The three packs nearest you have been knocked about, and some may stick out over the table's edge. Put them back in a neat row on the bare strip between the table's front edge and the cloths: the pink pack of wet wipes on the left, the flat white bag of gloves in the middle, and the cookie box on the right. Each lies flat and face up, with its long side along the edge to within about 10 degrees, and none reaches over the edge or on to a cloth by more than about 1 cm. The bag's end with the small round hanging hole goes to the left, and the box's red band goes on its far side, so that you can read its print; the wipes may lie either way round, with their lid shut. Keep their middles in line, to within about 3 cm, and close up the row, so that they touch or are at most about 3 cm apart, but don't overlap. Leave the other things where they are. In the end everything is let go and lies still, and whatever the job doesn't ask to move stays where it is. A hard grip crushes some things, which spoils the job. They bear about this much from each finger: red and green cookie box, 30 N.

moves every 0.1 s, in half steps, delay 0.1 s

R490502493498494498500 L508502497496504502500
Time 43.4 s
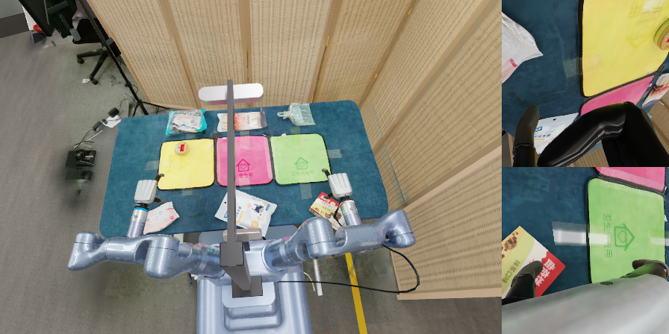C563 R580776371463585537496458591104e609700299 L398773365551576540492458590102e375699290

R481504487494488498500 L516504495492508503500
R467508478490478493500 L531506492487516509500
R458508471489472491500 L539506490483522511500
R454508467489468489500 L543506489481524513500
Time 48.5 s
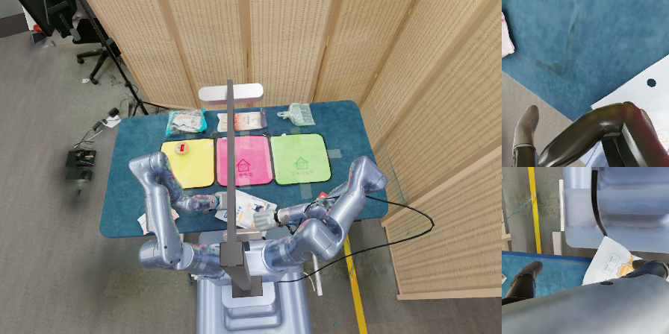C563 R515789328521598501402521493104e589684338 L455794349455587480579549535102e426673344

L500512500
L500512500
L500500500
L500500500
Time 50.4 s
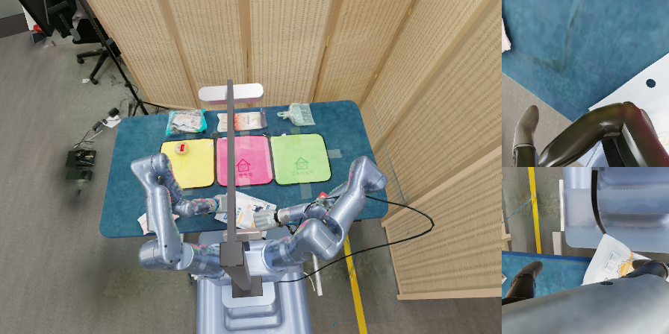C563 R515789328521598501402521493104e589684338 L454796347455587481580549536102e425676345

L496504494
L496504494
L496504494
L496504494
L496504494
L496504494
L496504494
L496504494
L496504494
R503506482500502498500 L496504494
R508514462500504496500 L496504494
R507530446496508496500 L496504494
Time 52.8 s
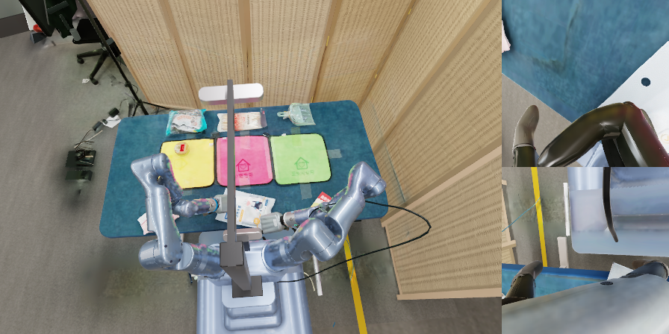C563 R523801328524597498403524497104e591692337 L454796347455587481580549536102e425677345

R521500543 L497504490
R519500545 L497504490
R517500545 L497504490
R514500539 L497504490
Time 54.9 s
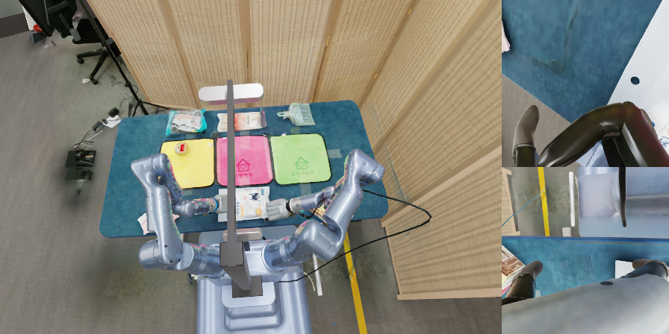C563 R529792340524597501403524497104e584676340 L454796347455587481580549536102e425676345

R516480503498518502500 L488472495498492498500
R526486508500528504500 L480470503500484494500
R534494506496538504500 L464482504503474490500
R532496508496540506500 L454494503505468488500
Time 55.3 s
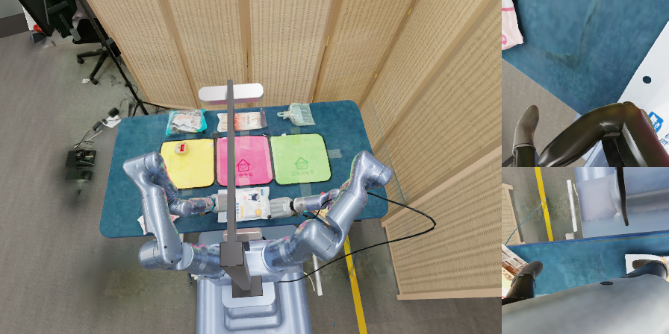C563 R532789340524597497403524507104e587673337 L452792346457588477578548539102e422672343

R534500506498540506500 L446500500505464488500
R534500506498540506500 L446500498505464488500
R532500506496540506500 L446500500505464488500
R532498508498538506500 L448500501505464486500
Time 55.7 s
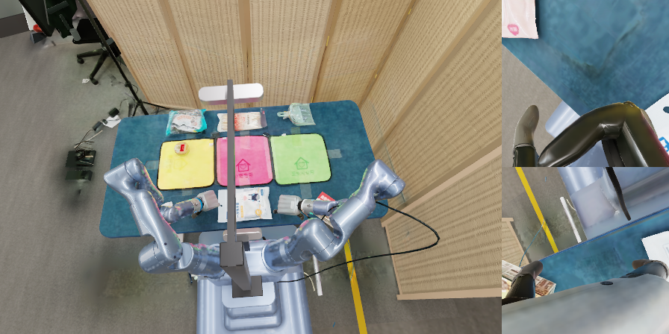C563 R541789341517598487409521537104e596675329 L441791346473592471569539561102e406675337

R534498508500540506500 L446500500507464488500
R536500508500540506500 L446498502509464491500
R534500506500540506500 L446498502509464489500
R534500508500538506500 L446500500509464489500
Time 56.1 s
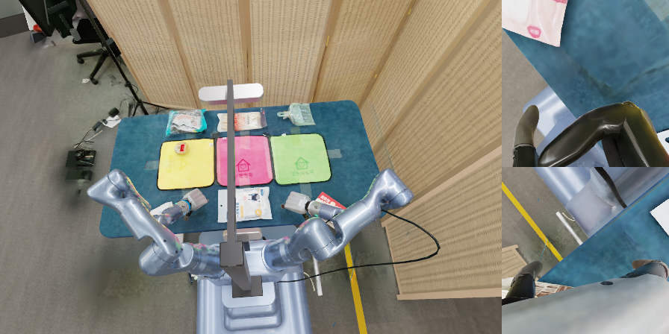C563 R548789343510598483423518561104e601677322 L430791346489595470554531579102e395679330

R530500506499540508500 L446500500510464493500
R532500508500540506500 L448500501510464493500
R532500506499540508500 L450502497509462493500
R532500508502538506500 L450504495508462495500
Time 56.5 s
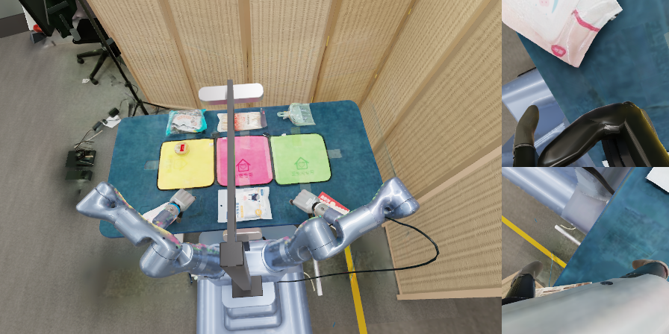C563 R555790344500598480442516580104e604680316 L419791346502597476533522592102e387684321

R532500506502538506500 L452504495508462497500
R530500508501540508500 L450504495508462499500
R532500508504540506500 L452504493508462497500
R532500506504538506500 L450506493506462496500
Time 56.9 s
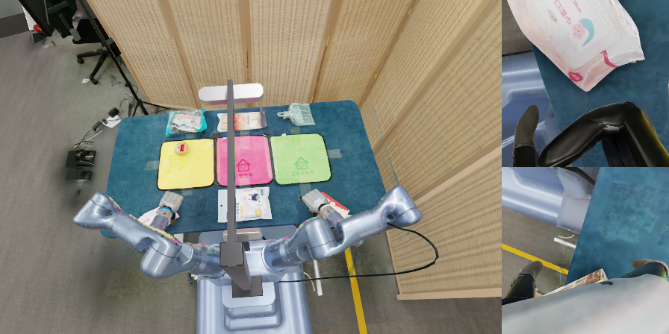C563 R562790345492598482463514592104e607683311 L411791345509598482511517598102e383689316

R532502506504538506500 L450506493506462498500
R534502508504540506500 L450504495508460501500
R532500508504540506500 L452504493508460501500
R532500508504540504500 L452504493508462501500
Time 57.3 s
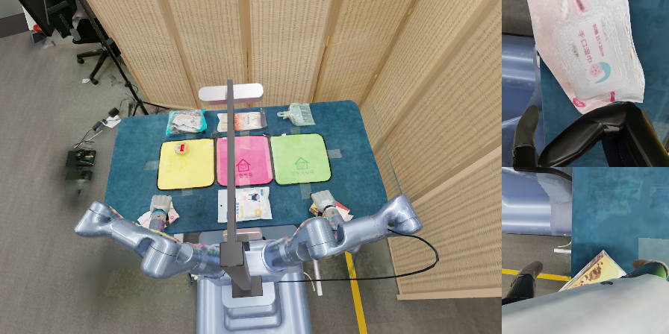C563 R570790346484598488493511599104e609689306 L399793344515599492481511598102e380695310

R532500506504538504500 L450504493508462501500
R532502506506538506500 L450504493508462501500
R532502506506540504500 L460504493506470500500
R532502506506540504500 L472504496504478500500
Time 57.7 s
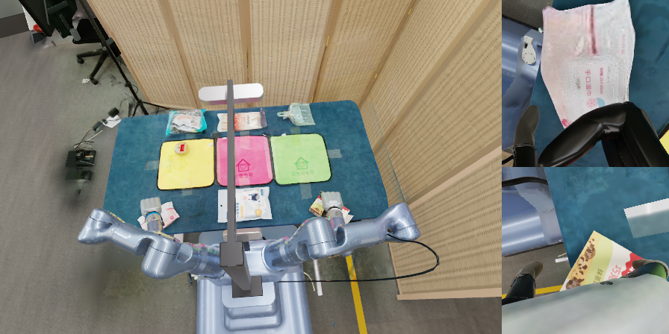C563 R577790347479598496520508598104e609694302 L390793343516599501456506590102e380700307

R530500508506538504500 L486502497504488500500
R530500506506536504500 L494500498
R518500505504522502500
R514502503502518502500
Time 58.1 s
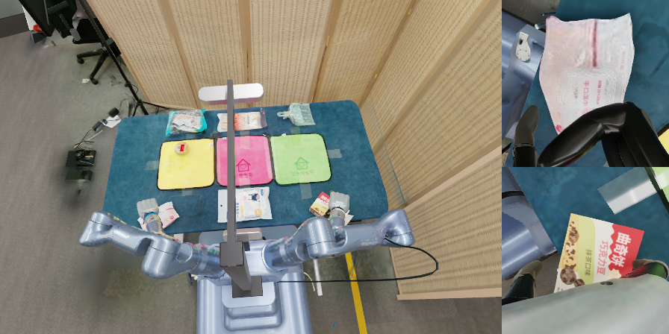C563 R583790349477597505543506590104e609701300 L388794342515599504450504586102e380702306

R516500505504520502500
R516500503504518502500
R514500503502516502500
R510500503502512500500
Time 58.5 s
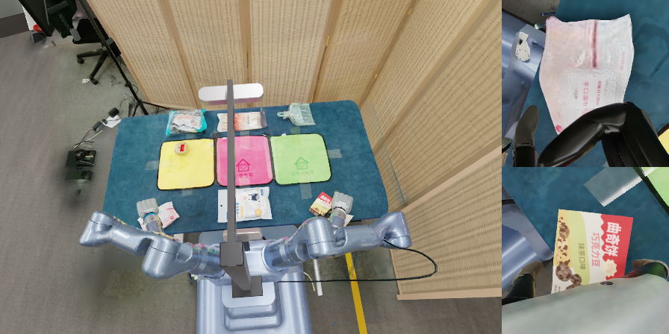C563 R587791349477597510554505584104e608704299 L387794342515599504450504586102e379702306

R510500505502512500500
R512502503502514500500
R512500503502512500500
R504500502502506500500
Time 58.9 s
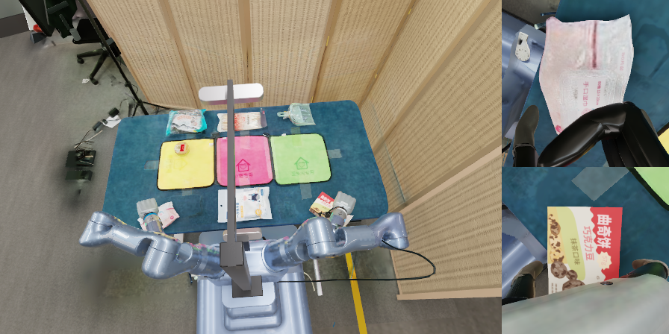C563 R589791349477597512561504579104e608706299 L387794342515599504450504586102e379702306

hold
hold
hold
hold
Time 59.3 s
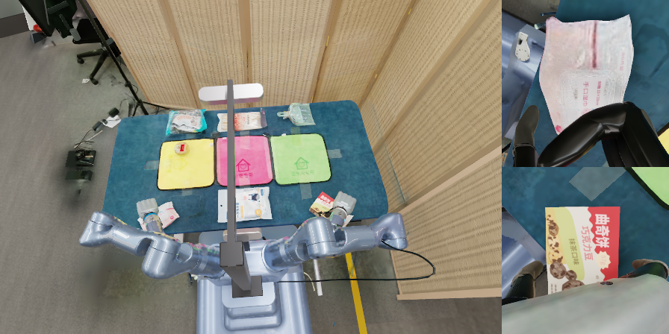C563 R589791349478597514563504578104e608707299 L387794342515599504450504586102e379702306

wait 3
R500506500496500504500 L502504504496500500500
R500512500494500506500 L502508506492500497500
R502510502494500506500 L503508508494502496500
R502508502494500506500 L502508506492502495500
R502508502494500504500 L504512506488500493500
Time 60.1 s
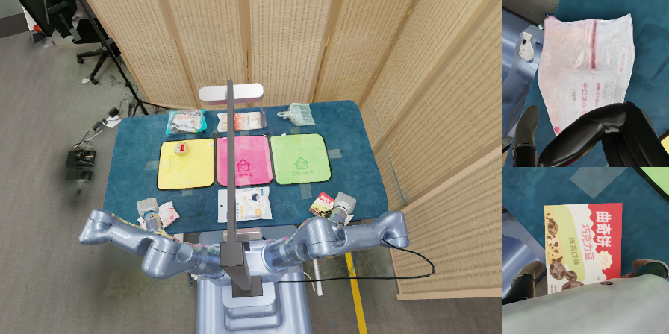C563 R590793349474596510563509577104e608705300 L387795342517598500450509586102e380700307

R500508502496500504500 L503512508488500493500
R500508504496500506500 L502512506488502493500
R500506502 L502512504488502493500
L502510504490500493500
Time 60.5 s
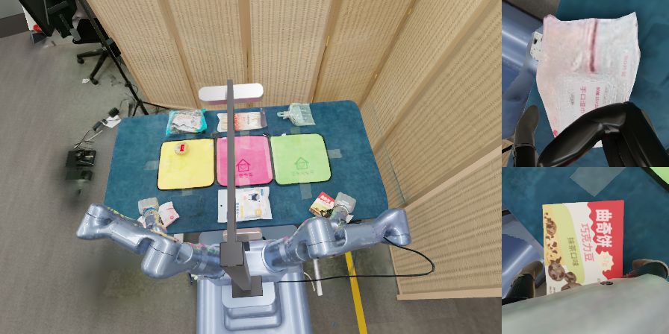C563 R590795349471596506563514576104e608703301 L387798343521597493451517585102e380695310

L502506504494500496500
L502502504
L504500504
L504500502
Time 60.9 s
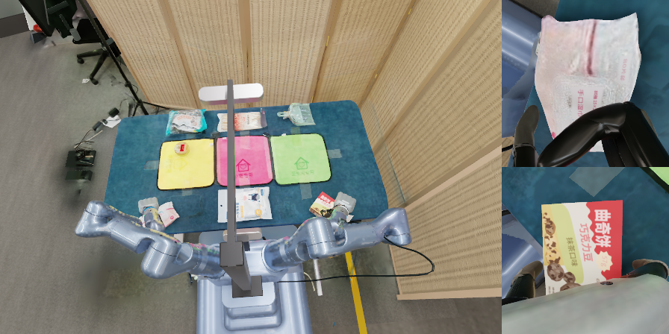C563 R590795350471596506563514576104e608702301 L387799343524596488451523584102e380693311

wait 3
R498500496 L504500498
R496500494 L507500492
R491500487 L507500486
R487502483502500498500 L507502480502500502500
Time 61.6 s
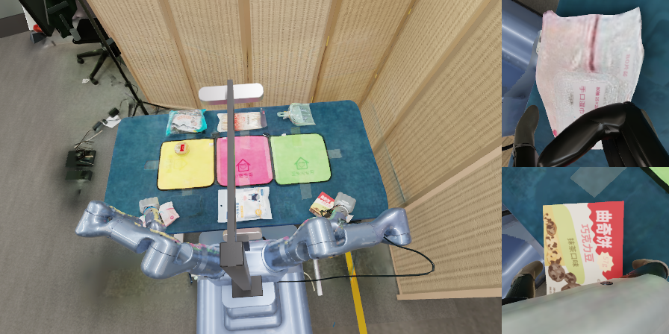C563 R589794349471596507563514577104e608703301 L388799343524596488451523584102e380694311

R489506485509500493500 L505506484510500507500
R491512489513500489500 L505510486515500509500
R493514491513500491500 L503514488517500509500
R493512491511500491500 L503516490519500511500
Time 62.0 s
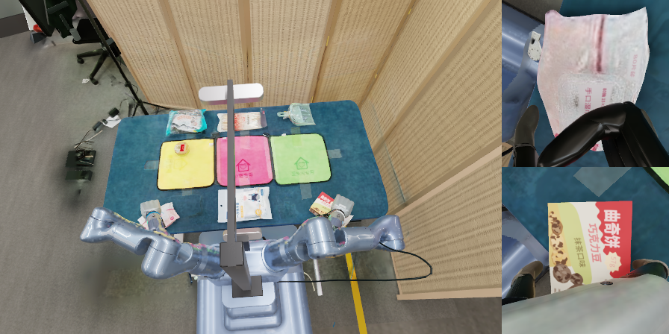C563 R588795347477596513563505578104e606711298 L389800341519598497451513586102e381702308

R496508494504502494466 L503516490517498511500
R496504496500502500466 L503514490513498509500
R500502498500500500485 L503508492506500504469
R500502498500500500485 L503504492502500500469
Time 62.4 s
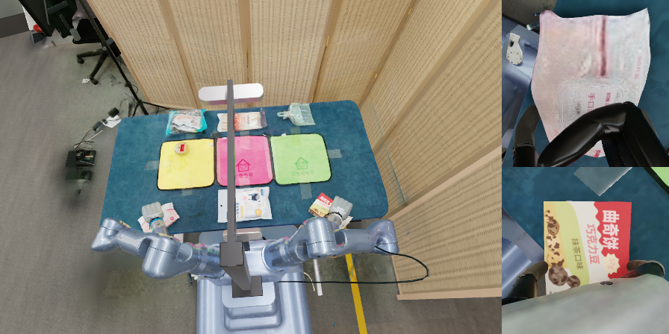C563 R587796347480597517563500577091e605716296 L390802341513599508450499587102e383714304

R500496498500500500485 L500502496500500500478
R500490498 L498502496500500500479
R500480498 L498498496500500500479
R502474498 L498496496500500500479
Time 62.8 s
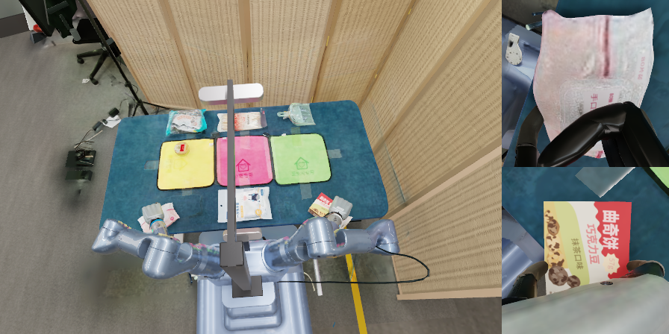C563 R587795347479596516563500578092e605716296 L390802340512599509450498587097e383714303

R504480500 L498496498
R504484500 L498484500
R502482502 L498472502
R502488502 L494472504
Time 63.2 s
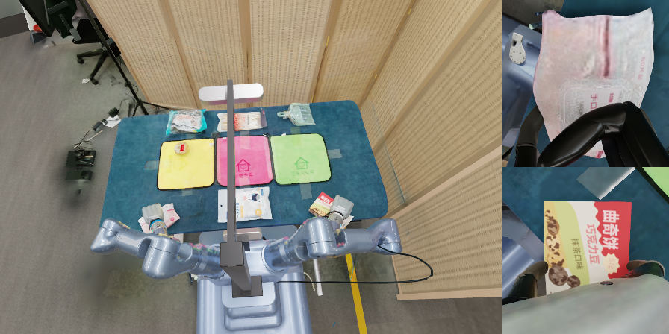C563 R587792346479597516563501578092e606714296 L391801339513599508450500587097e383713303

R504494502 L494476506
R502496502 L496486504
L498492506
L498494506
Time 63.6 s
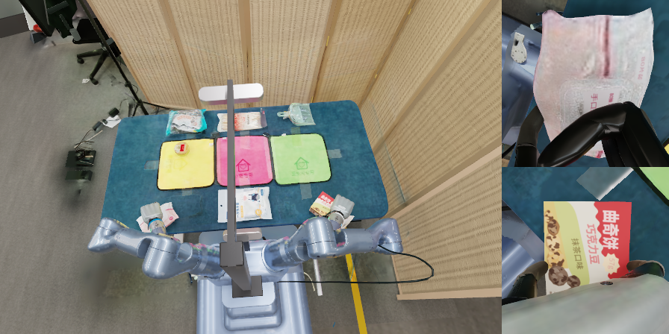C563 R587791346480597516563500577092e606713296 L390798339513599508450500587097e382711303

L498494504
L498496504
L496496504
L498496504
L498496502
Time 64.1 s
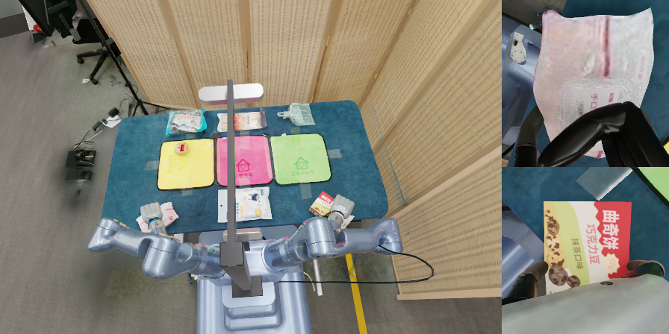C563 R587791346480597516563500577092e606713296 L390798339513599508450499587097e382711303

hold
hold
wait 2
R486500505500492500490 L520500507500504500490
R471500510500486500490 L537500514500510500490
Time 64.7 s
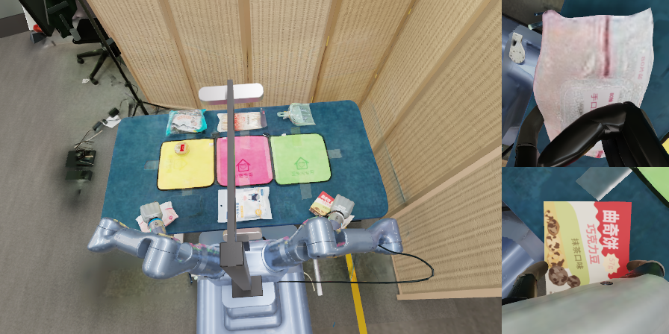C563 R587790347480597517563500578092e606713297 L390797340512599509451498587096e382712304

R453502513498478502490 L559502522500516498490
R443504516498474502490 L567502524500520498490
R449502515500476502490 L563502522500518498490
R449502515500476502490 L561500522500518500490
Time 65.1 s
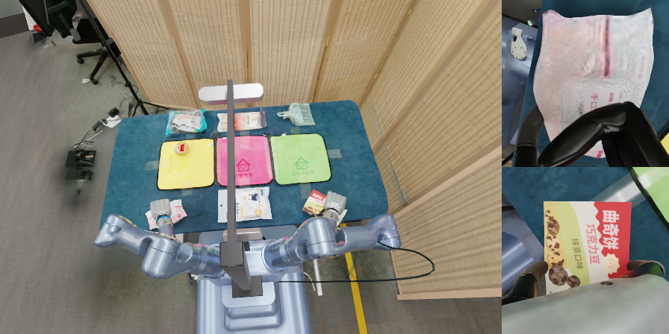C563 R578790350478597513550500586092e605713300 L401797344513599507461499592096e385715308

R445504514498474500490 L567500524500518500490
R449502515500476500490 L565500522500518498490
R449502515500476502490 L563500522500518498490
R447504515498474500490 L567502524500518498490
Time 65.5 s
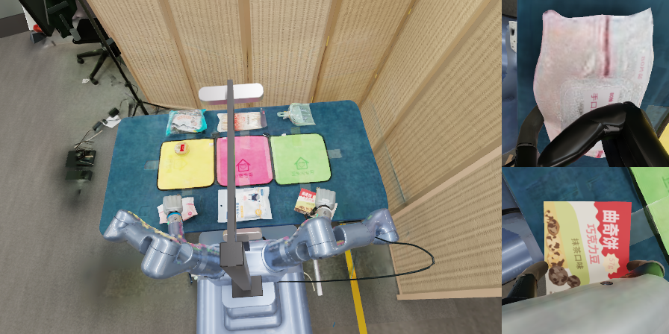C563 R569790353476597510537499593092e604714304 L412797348513599505471499596096e389718312

R451502513498476500490 L563502522500516498490
R447502515500474502490 L563504522500518498490
R439502518500470500490 L567506524500520498490
R457502515498478498490 L551504517500514498490
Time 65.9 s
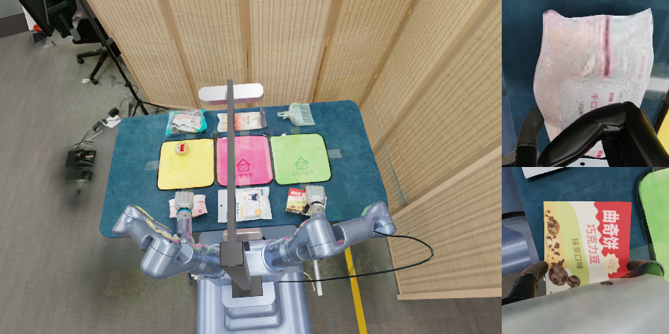C563 R557790357474596505517499599092e603713311 L426798353514599504486499599096e395720317

R453502515498476500490 L528514508498508500490
R441502520500470500490 L514524505
R457500513500478500490 L510518503
R475510508500486500490 L506512500
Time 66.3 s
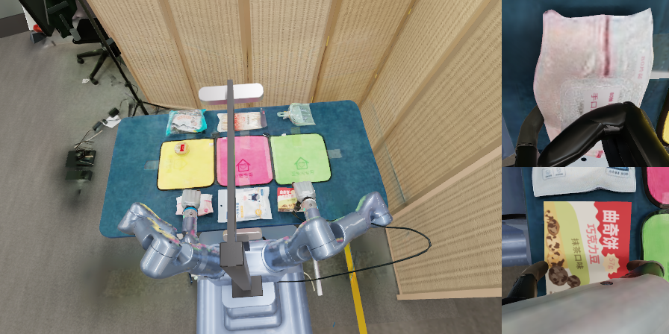C563 R546790361474597500499500600092e600711318 L431800355514599502491499600096e398722320

R477518509500486500490 L504512498
R482526505498490500490 L504510498500500498514
R492532497 L504506498500500498512
R498526496 L502502498500502498509
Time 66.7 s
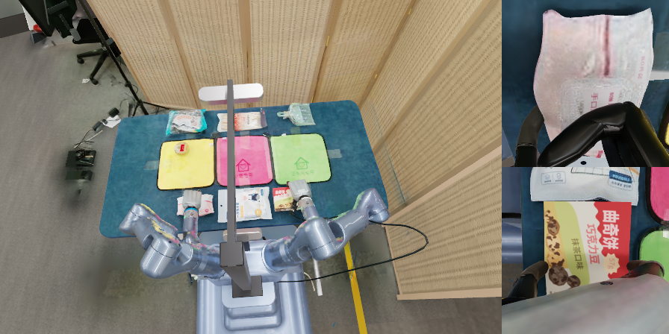C563 R543793363474597498491499600092e599711321 L431802355515599503491499600097e399723319

R498518494 L502504496
R498510496500500500517 L502502496496500500500
R498506496498500500517 L502502496494500500500
R500504496498500500511 L502496498484500499500
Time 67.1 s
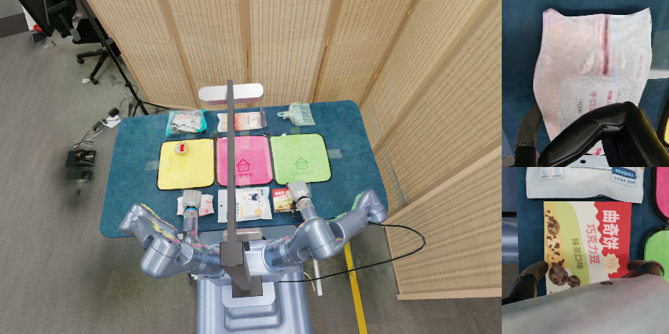C563 R543796363474597498491500600092e598713321 L431802356515599503491499600098e398723319

R500502496 L500490498476500498500
R500500498 L500484500476500496500
R500498498 L500482504478500497500
R500488498 L501470508488500499500
